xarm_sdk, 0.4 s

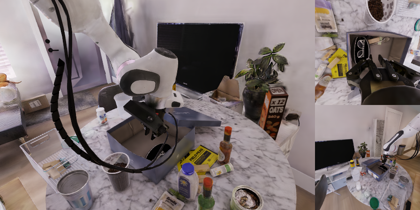R 550 -21 148, -2 27 -96, 0 96 27, 30. Camera 160 -420 578, 66 59 -47, 64 -77 -7
arm.set_servo_cartesian([549.5, -21.0, 147.5, 164.1, -0.8, -179.5])
arm.set_gripper_position(287)

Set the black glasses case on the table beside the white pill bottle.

arm.set_servo_cartesian([562.5, -27.0, 115.6, 165.1, 0.2, -180.5])
arm.set_gripper_position(285)
